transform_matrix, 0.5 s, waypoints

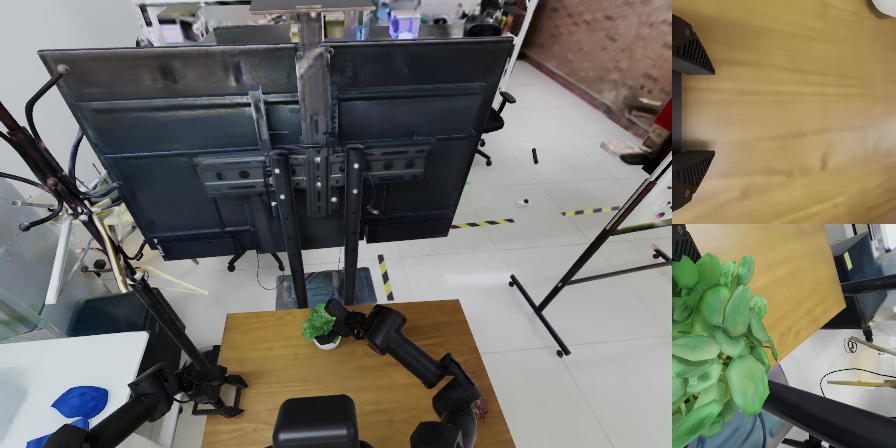R 516 -10 107, 37 60 -71, 87 -50 3, 101. L 301 275 16, -2 -59 -81, -100 3 0, 72. Camera -70 -36 1243, 70 -4 -71, -6 -100 0
right matrix: 0.333 0.866 0.372 0.516 0.628 -0.498 0.598 -0.010 0.703 0.035 -0.710 0.107; gripper: 0.101
left matrix: -0.025 -1.000 -0.017 0.301 -0.806 0.030 -0.592 0.275 0.592 -0.001 -0.806 0.016; gripper: 0.072

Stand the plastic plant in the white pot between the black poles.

right matrix: 0.334 0.866 0.372 0.516 0.628 -0.499 0.597 -0.011 0.703 0.035 -0.711 0.098; gripper: 0.066
left matrix: -0.024 -1.000 -0.017 0.301 -0.806 0.030 -0.591 0.275 0.592 0.000 -0.806 0.016
